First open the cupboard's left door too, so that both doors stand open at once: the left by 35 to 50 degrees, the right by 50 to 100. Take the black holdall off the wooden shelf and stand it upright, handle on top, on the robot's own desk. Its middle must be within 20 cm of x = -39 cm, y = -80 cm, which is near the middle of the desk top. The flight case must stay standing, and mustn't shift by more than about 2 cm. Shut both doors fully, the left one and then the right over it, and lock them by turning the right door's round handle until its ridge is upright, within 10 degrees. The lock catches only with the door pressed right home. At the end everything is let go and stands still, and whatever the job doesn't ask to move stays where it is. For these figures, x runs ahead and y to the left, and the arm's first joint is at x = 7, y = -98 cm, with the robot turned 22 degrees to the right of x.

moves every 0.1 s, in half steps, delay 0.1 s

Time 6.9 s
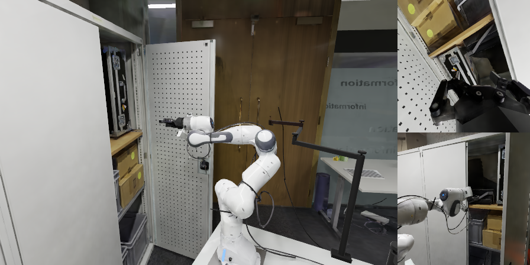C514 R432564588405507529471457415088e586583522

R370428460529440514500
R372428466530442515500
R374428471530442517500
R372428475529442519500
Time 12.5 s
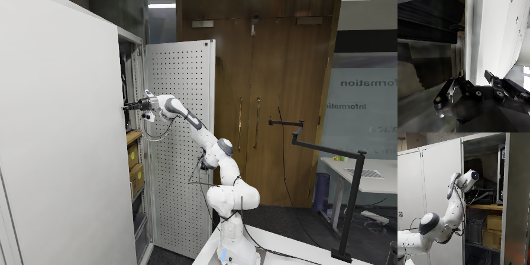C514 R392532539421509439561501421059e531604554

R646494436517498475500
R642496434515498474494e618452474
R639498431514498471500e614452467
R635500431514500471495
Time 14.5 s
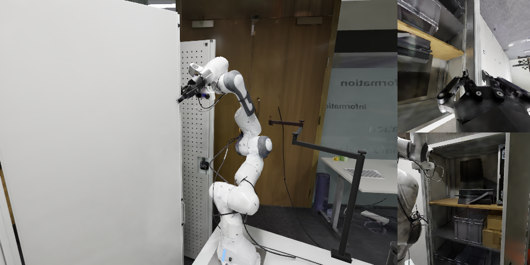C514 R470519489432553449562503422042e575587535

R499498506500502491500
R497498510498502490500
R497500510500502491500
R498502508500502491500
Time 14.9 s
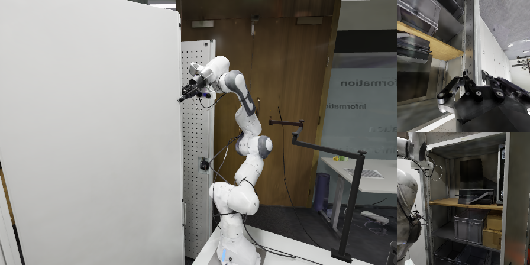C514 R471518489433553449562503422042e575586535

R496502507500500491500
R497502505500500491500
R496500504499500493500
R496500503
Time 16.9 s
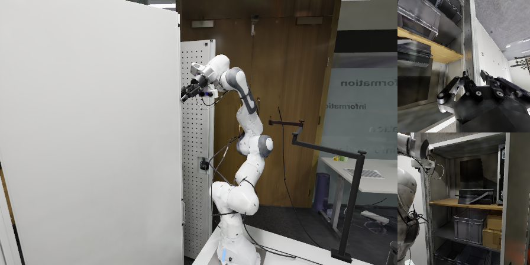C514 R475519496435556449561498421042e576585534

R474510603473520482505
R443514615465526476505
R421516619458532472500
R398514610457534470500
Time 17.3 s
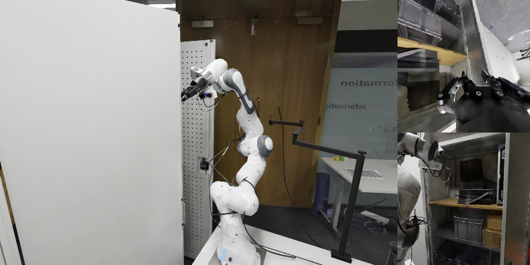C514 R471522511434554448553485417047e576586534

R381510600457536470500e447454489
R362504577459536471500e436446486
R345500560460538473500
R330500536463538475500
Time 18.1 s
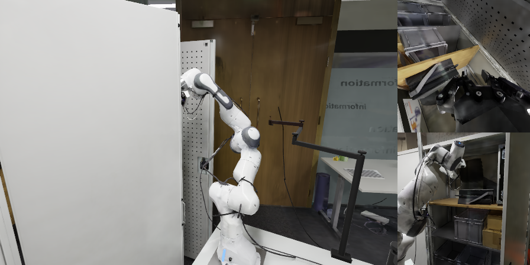C514 R433531533432552449517443419047e560577534

R316506507467536477500
R316506507469536478500
R316504507468536480500
R319500504470536480500
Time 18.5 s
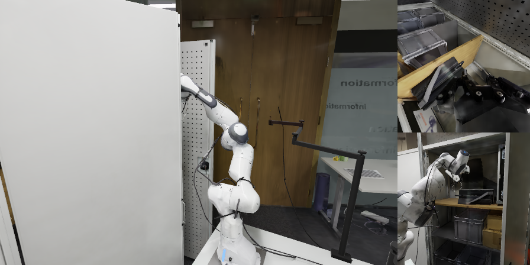C514 R407536535431553451498430428047e544572532

R324498504471534481500e339488456
R345492501475532483500
R366488501478528487500
R401480498482524491500
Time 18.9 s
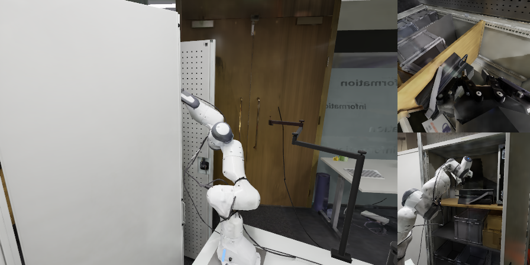C514 R383541537430554453481423439047e524571528

R426478497486518493500
R456480498491514496500
R475484497493510496500
R487488494496506496500
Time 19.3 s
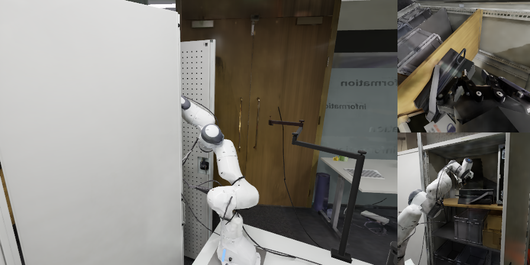C514 R373540537428552455476420446047e512573525

R492494494496506496500
R489496490497504496500
R488498488498504495500
R488500488
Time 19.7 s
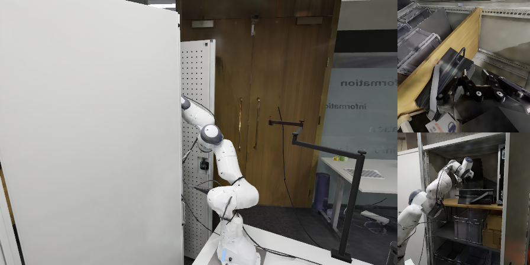C514 R373539538427553456474419447047e510573524

R491498491
R496500498
hold
R502500505
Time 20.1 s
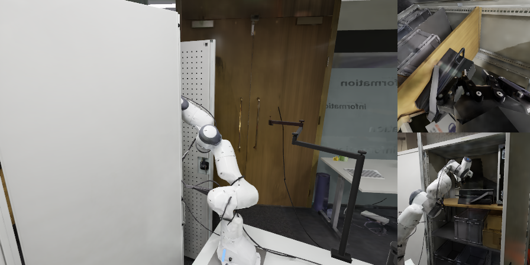C514 R371538536428554457472420447047e508573523

hold
hold
hold
R500500496
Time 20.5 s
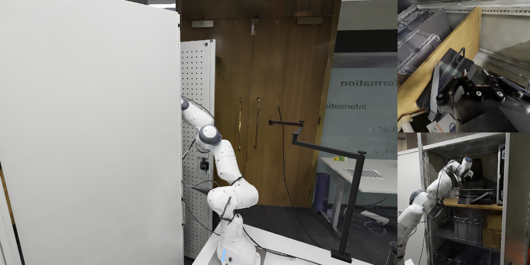C514 R372539537428553456472419448047e508573524

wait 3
R496508496496498503500
R490518493491498505500
R478540485482494509500
R468556480471492513500
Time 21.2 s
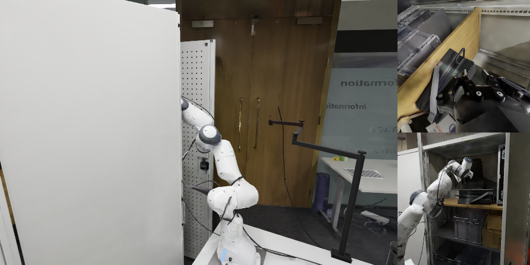C514 R370540536428552455473418449047e509574526

R459580475462488517500
R452594470456484521500
R451602464452482525500
R451602460449482526500
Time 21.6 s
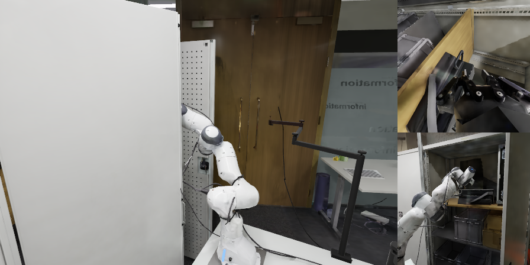C514 R362553533428538442481409464047e511581534

R453598459448484528500
R455590460448484528500
R460574460451486527500
R458560459454488524500
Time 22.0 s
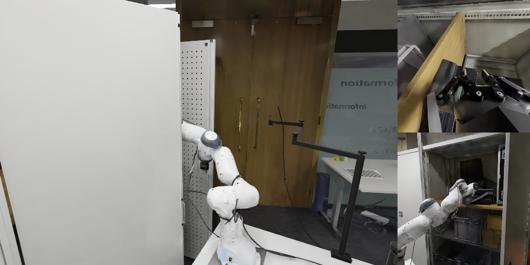C514 R354570527431516430492401485047e510593543

R459536457464492522500
R460516458472496520500
R463498457481498515500
R465486458487500513500
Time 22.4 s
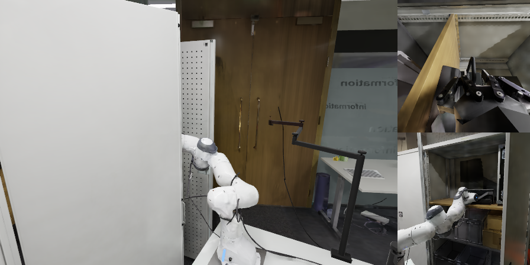C514 R347578521433503426498400498047e505603546

R469482464490502511500
R469480471491504509500
R475480483494504508500
R481482493494504508500
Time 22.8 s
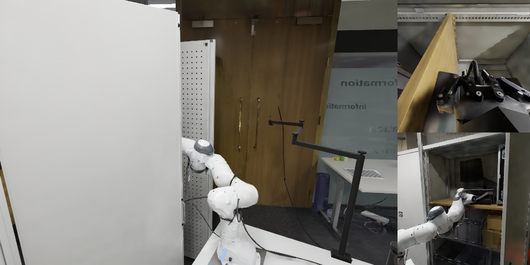C514 R342578513434499425500400501047e500606544

R487486503494504508500
R493488510495504506500
R496488512495504506500
R496488512495504506500
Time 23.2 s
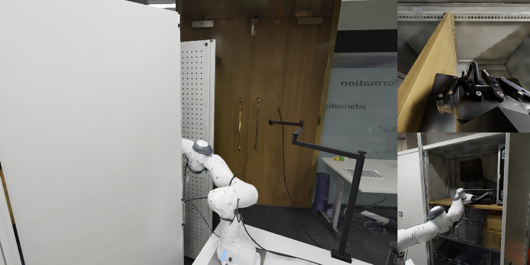C514 R341578512434498425501400502047e498606543

R497488510495504506500
R497488510496504507500
R498490508497504505500
R500492504
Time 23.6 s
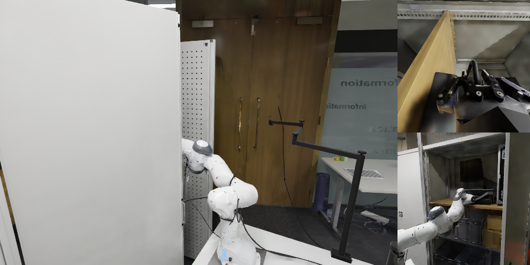C514 R340577513433496426503400503047e498606544

R502494501
R504498497
R502500496
R502502496
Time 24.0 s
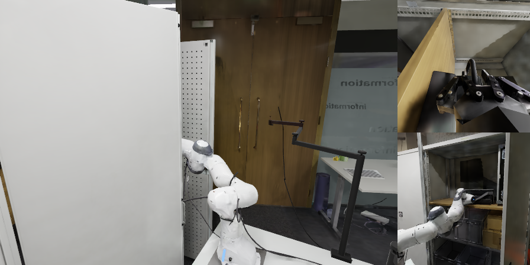C514 R340576514433495426504400504047e498606544

R502502496
R504502497
hold
hold
hold
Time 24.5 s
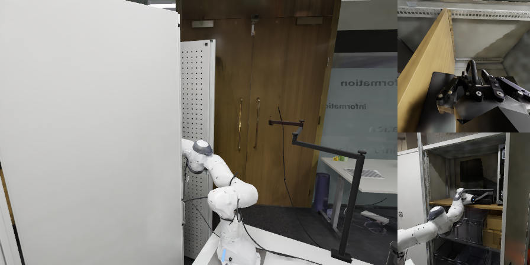C514 R340576513433495426504400504047e498606544

hold
hold
R504502502500500500460
R502502501500500500460
R500502500500500500460
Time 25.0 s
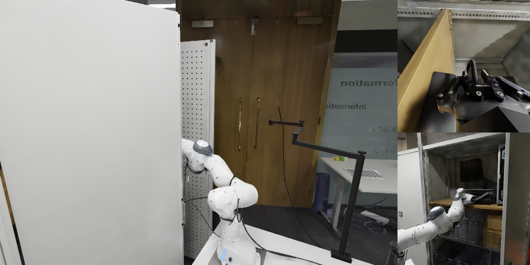C514 R340576514433495426504400504040e498606544

R500500500500500500465
R500500500500500500475
R500496500500500500484
R500494500500500500486
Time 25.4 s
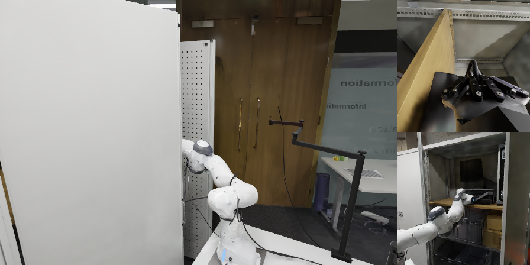C514 R341577514433495426504400504014e499607544

R500494500500500500486
R500494500500500500486
R500494500
R500494500
R500494500
R500494500
R502492501
R504492500
R513488500
R521486502501500498490
R538482501
R551480501503500495490
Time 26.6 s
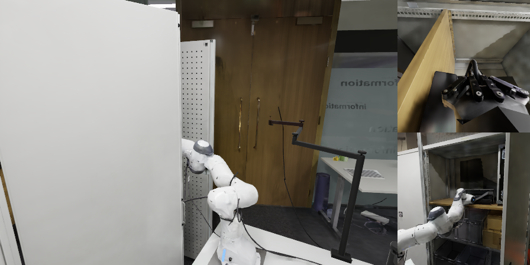C514 R342576514433494426504400504014e501606545

R567478500502502492490
R579476499502502492490
R590476498502504492490
R597476499503504490490
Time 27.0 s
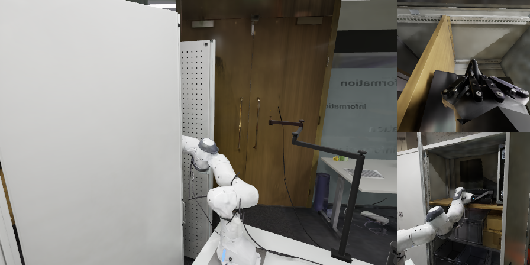C514 R350572515433495426502400504014e508604548

R598472500501506489490
R597468499497506487490
R590456498494506486490
R581448498491506482490
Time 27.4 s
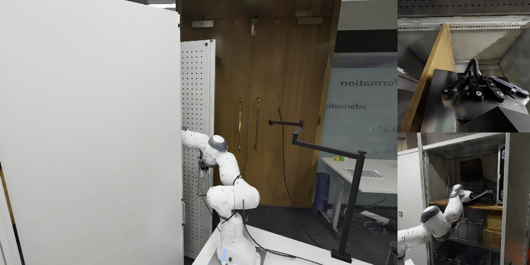C514 R366565516432498427498400505013e523598550

R572432500486506479490
R564422502482506478490
R555408505479506474490
R550400507476506472490
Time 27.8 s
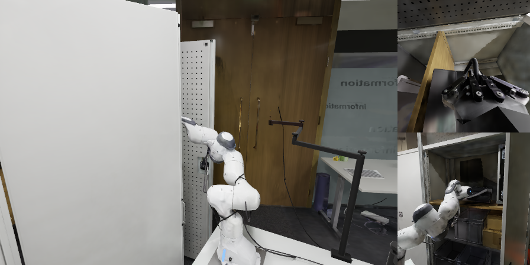C514 R376554516430498428492401510013e533593549

R547396508475506470490
R547392510473504469490
R544390515471504468490
R544388520471504468490
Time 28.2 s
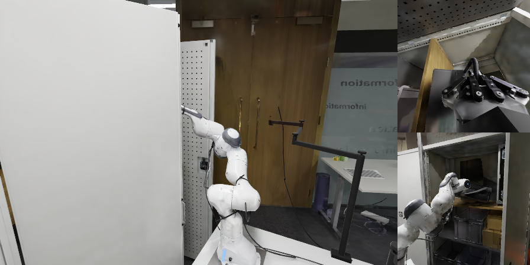C514 R384538516428498431483404521013e539585544

R538388528469506469490
R534386535467508468490
R526388542462512468490
R523388549460514469490
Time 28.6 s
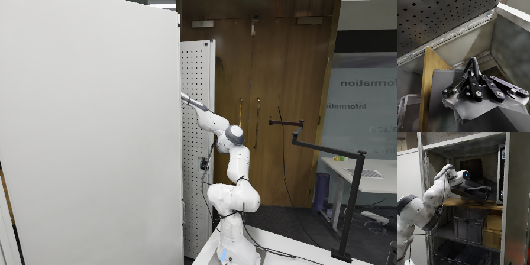C514 R391519519425497434473411536013e542577538

R515388556456516472490
R511390563453518472490
R506392570450520471490
R503392575449522472490
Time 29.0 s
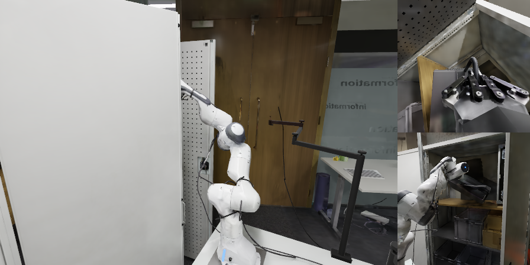C514 R394502526419492441469422554014e541571531

R499394580447524472490
R496394581447524472490
R497392579447524472490
R501390574446524473490
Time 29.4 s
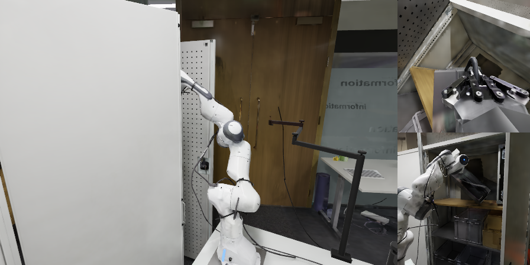C514 R394488536412489453469439573014e537566524

R513396564450520475490
R526402560452518476490
R546414556453514477490
R559424556455514478490
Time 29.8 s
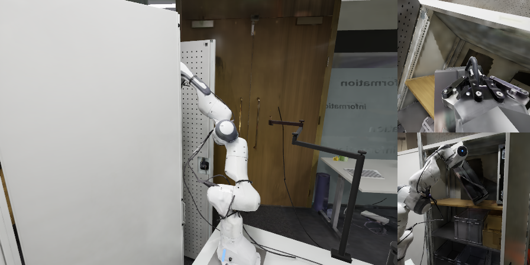C514 R395477545407490464471457586014e530563519

R577440556460512478490
R589454555462510477490
R593460551467510481490
R597458552471512486490
